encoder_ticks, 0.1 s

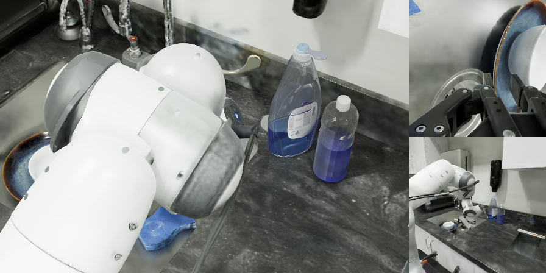R joints -12 54 26 -100 39 138 -40, 582 266 -91, -15 72 -68, -14 67 73, 28. Camera -74 -303 873, 62 34 -71, 48 -88 0
1907,2666,2349,905,2494,3617,1587,28

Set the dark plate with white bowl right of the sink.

1908,2665,2351,903,2494,3619,1589,28
